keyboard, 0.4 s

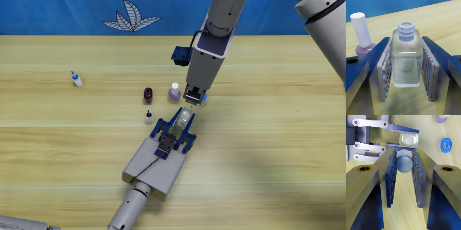R 50 567 239, -9 99 -9, 34 11 93, 14. L 38 703 236, 43 33 84, 89 0 -46, 22. Camera 777, 2 95 33, 100 -2 0

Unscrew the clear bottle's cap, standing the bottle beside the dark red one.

R> a4 r11 w7 k2 e5 j1 x14 L> a77 r26 w41 q11 x10
